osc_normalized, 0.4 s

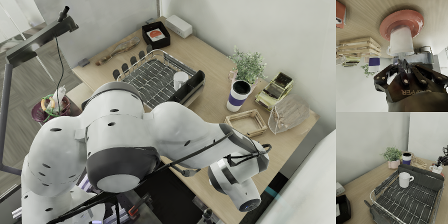R 560 -175 318, 54 69 -48, -77 64 5, 16. Camera 134 -315 1168, 38 37 -85, 70 -72 0

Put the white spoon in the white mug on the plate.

[-0.001, 0.004, -0.028, 0.000, 0.000, 0.000, 1.00]
